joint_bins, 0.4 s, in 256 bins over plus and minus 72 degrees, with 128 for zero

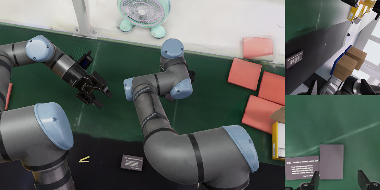R joints -68 -136 -82 -53 90 132, 714 -79 67, 0 0 -100, -94 35 0, 65. L joints -67 -129 -80 -123 51 46, 550 126 227, -40 -85 -36, 26 -48 84, 71. Camera 89 -87 1393, 40 7 -91, 17 -98 0

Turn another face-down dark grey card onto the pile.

128 128 128 128 128 128 189 128 128 128 128 128 128 206
